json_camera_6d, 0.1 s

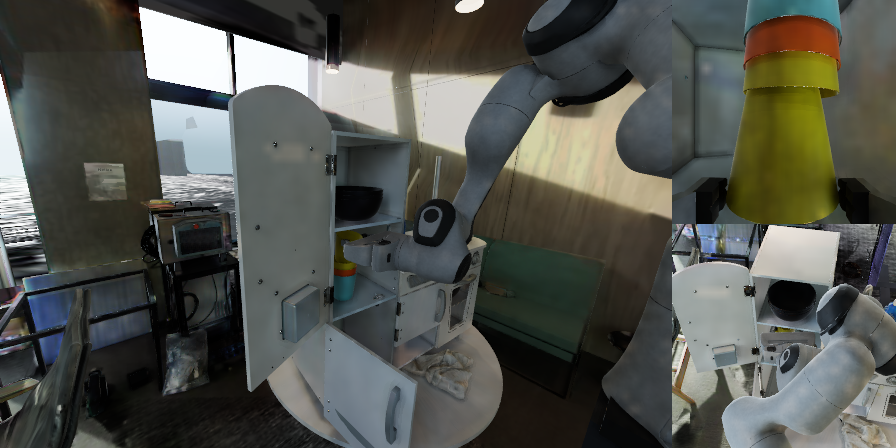R 55 45 706, -74 -17 66, -68 15 -72, 72. Camera 755, 2 -97 -23
{"arm": {"position": [0.055, 0.045, 0.706], "rotation": [-0.024, 0.975, 0.223, -0.677, 0.148, -0.721], "gripper": 0.072}}

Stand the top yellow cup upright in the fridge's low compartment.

{"arm": {"position": [0.060, 0.029, 0.689], "rotation": [-0.067, 0.963, 0.263, -0.652, 0.157, -0.742], "gripper": 0.069}}
